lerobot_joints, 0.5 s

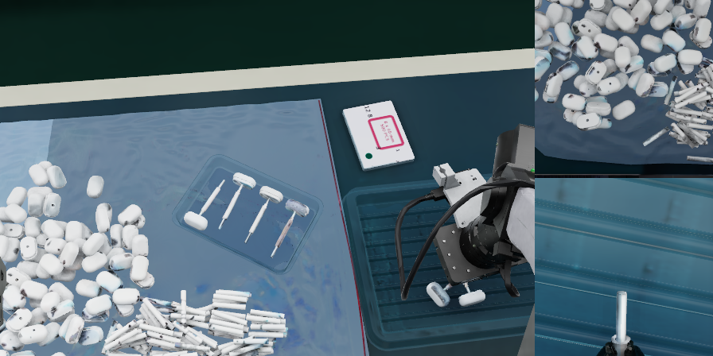R joints -19 112 71 -39 -7 -30, 370 -285 22, 20 6 -98, 20 -98 -2, 5. L joints 13 78 99 -85 6 11, 274 229 312, 45 0 -90, 0 -100 1, 94. Camera 55 -13 805, 51 -5 -86, -9 -100 0
{"right_j1.pos": -18.7, "right_j2.pos": 111.6, "right_j3.pos": 71.3, "right_j4.pos": -39.5, "right_j5.pos": -6.9, "right_j6.pos": -30.1, "right_grip.pos": 5, "left_j1.pos": 13.1, "left_j2.pos": 77.6, "left_j3.pos": 98.8, "left_j4.pos": -84.8, "left_j5.pos": 6.3, "left_j6.pos": 11.4, "left_grip.pos": 100}

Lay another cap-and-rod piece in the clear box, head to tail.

{"right_j1.pos": -17.2, "right_j2.pos": 108.9, "right_j3.pos": 76.8, "right_j4.pos": -47.5, "right_j5.pos": -6.0, "right_j6.pos": -26.8, "right_grip.pos": 0, "left_j1.pos": 13.1, "left_j2.pos": 77.6, "left_j3.pos": 98.8, "left_j4.pos": -84.8, "left_j5.pos": 6.3, "left_j6.pos": 11.4, "left_grip.pos": 100}
